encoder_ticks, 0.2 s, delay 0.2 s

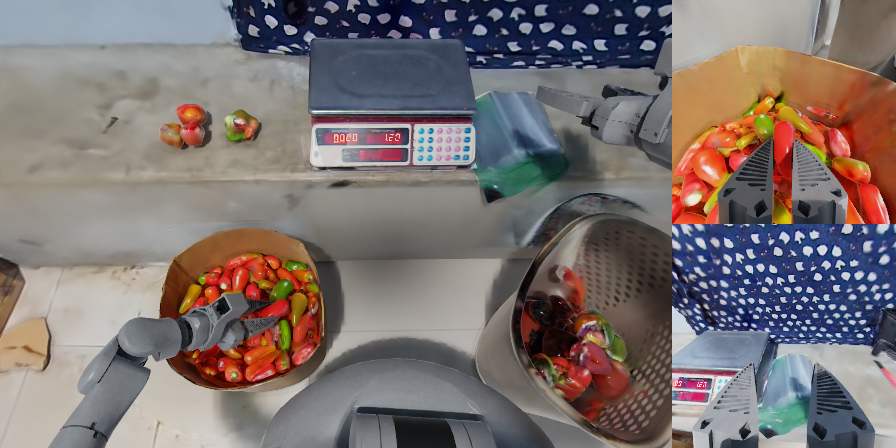R joints -6 -51 -25 -111 100 -55 -52, 719 -221 685, 85 11 -52, 12 -99 -2, 101. L joints 53 52 20 -71 -16 2 -47, 446 316 208, 38 -52 -77, -81 -59 0, 32. Base. Camera 237 140 1117, 46 3 -89, 6 -100 0
1976,1470,1764,789,3186,1421,1454,101,2647,2643,2276,1240,1862,2071,1513,32,0,0,2048

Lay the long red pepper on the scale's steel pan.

1976,1470,1764,789,3186,1421,1454,102,2704,2702,2227,1139,1820,2125,1516,28,0,0,2048
